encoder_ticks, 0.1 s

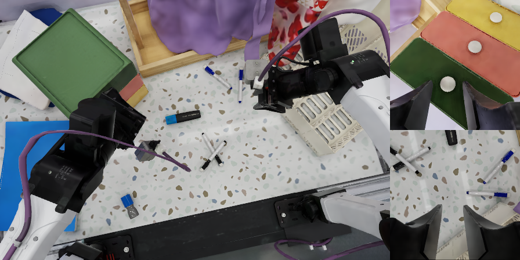R joints 4 87 70 -57 -43 -67, 301 -186 150, 15 70 -70, 98 -22 0, 33. L joints -32 78 62 -33 -9 108, 356 150 195, 63 -21 -74, -47 66 -59, 44. Camera 147 -4 758, 18 -3 -98, -21 -98 0
2096,3035,2847,1405,1560,1290,33,1681,2935,2754,1674,1944,3282,44

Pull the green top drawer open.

2096,3035,2847,1405,1560,1290,32,1691,2960,2768,1680,1950,3288,39
